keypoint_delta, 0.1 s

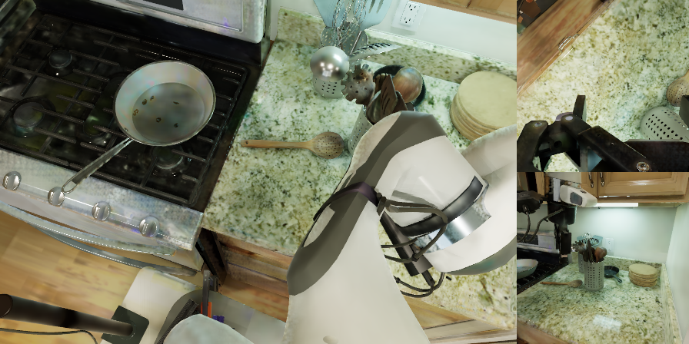R 221 668 232, -18 97 16, -45 -23 87, 88. Camera 964, 0 91 42, 100 0 0

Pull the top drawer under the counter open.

R516543481476499497526500515
